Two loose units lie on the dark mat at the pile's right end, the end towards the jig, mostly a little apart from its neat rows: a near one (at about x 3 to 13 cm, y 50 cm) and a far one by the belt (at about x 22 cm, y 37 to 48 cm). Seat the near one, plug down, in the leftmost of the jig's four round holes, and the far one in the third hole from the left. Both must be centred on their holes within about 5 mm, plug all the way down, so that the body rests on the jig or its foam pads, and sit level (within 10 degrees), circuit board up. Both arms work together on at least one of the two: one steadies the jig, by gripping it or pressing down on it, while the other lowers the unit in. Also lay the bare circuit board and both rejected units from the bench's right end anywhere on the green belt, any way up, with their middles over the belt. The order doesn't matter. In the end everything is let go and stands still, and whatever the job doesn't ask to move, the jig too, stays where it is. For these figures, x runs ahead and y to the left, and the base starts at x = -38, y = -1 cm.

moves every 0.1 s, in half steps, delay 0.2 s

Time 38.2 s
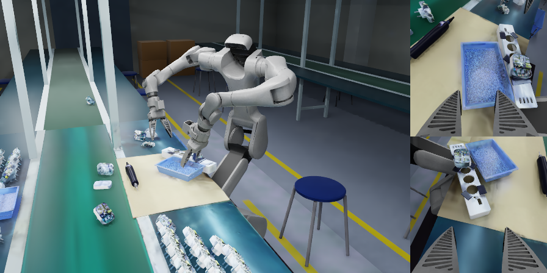C520 R434689763521587455413496451104e490588831 L475685667469586542567488573075e568570600 E500542

R482498526498516501500 L496502446507494505500
R484498524498516501500 L493500446505494506500
R479498531497520500500 L492500436506492508500
R476498539497522500500 L492502426508490509500
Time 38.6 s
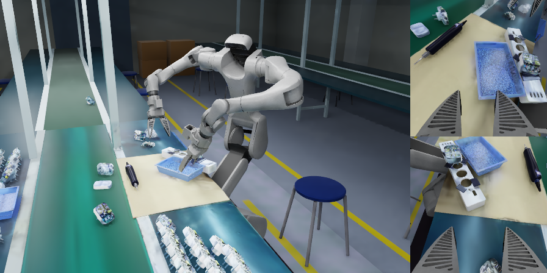C520 R430689769515587452408495462104e494588831 L474685655463582545564488576075e576572600 E500542

R482498528497516500500 L493502446505492506500e531518502
R484498527499516498500 L496502446505492506500e529518504
R479498531498518501500 L499506438506492508500
R474500538498522501500 L495504423505490509500
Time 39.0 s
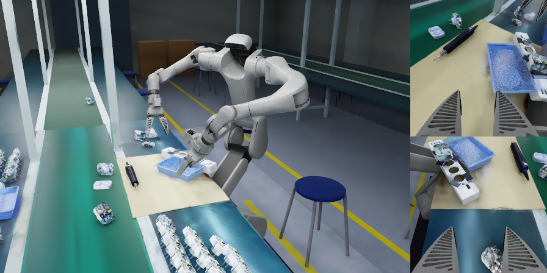C520 R426688775509586450404495473104e497588831 L472685643457578546561488579075e582574600 E500542

R481498527498516501500 L495500444504492507500
R482498528499516498500 L494500447502492509500
R476498534497520500500 L494500434503490510500
R474500540498522501500 L495500423503488510500
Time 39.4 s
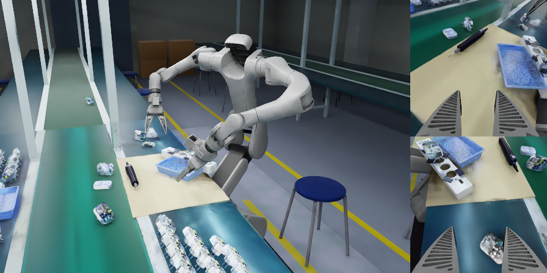C520 R422689782503586449401495485104e500589831 L471686631450574545557489582075e586576601 E500542

R481498527498516501500 L496500446502492509500
R482498528499518498500 L497500447502492509500
R474498535497520500500 L495500436501490510500
R473498542498522501500 L495500423501488510500
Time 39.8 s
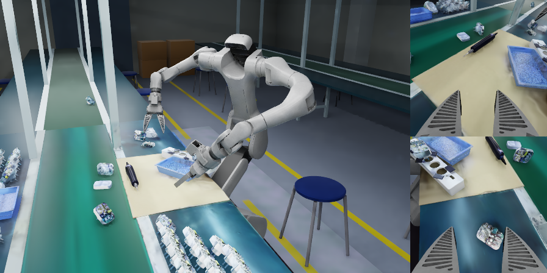C520 R419689788497586448400495497104e502589831 L470686618442569543552491585075e588578601 E500542

R479498528498516501500 L497500447502490509500e511520504
R478496529498516501500 L497500447501490510500e512522505
R473496536498520501500 L503508442501488510500
R470496542498522501500 L502506428501486510500
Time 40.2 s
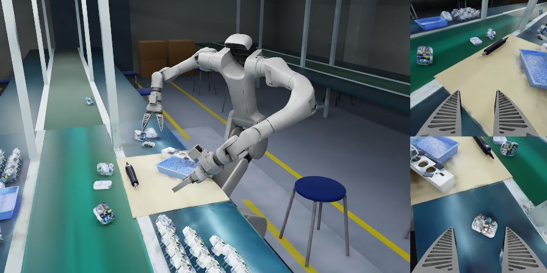C520 R415689795491585449401495509104e503590831 L469685606434565538546494589075e590581602 E500542

R478496529498516501500 L497500447501490507500
R476496531498516501500 L497500447499490508500
R471494537498520501500 L495498439499486511500
R468494543498524501500 L496500427499484511500
